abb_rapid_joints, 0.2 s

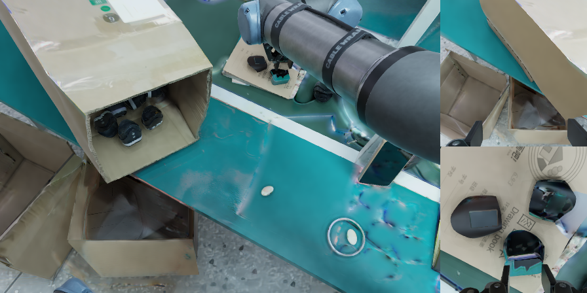R joints -75 -126 -80 -64 90 10, 710 -245 69, 0 0 -100, 9 -100 0, 36. L joints -45 -52 -110 -86 71 42, 368 361 419, 48 2 -88, 0 -100 -2, 88. Camera 97 -16 756, 47 -5 -88, -6 -100 3
T_ROB_R: MoveAbsJ [-74.6,-125.7,-80.4,-64.1,89.9,10.0], vmax, fine, tool0;
T_ROB_R: g_MoveTo 36.3;
T_ROB_L: MoveAbsJ [-44.8,-52.3,-110.2,-86.1,71.1,41.7], vmax, fine, tool0;
T_ROB_L: g_MoveTo 87.6;

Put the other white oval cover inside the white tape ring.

T_ROB_R: MoveAbsJ [-72.9,-123.1,-84.3,-62.7,90.0,16.3], vmax, fine, tool0;
T_ROB_R: g_MoveTo 36.2;
